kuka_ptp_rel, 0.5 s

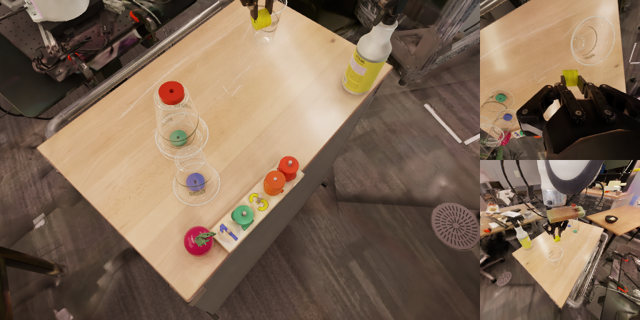R joints 31 12 -12 -119 6 132 39, 546 193 148, 0 2 -100, 40 91 2, 30. Camera 897 -267 601, -30 34 -89, 74 67 1

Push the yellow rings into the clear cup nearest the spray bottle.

PTP_REL {A1 1.86, A2 -0.93, A3 2.59, A4 0.20, A5 -0.52, A6 -1.16, A7 0.69}
GRIP(19.8)
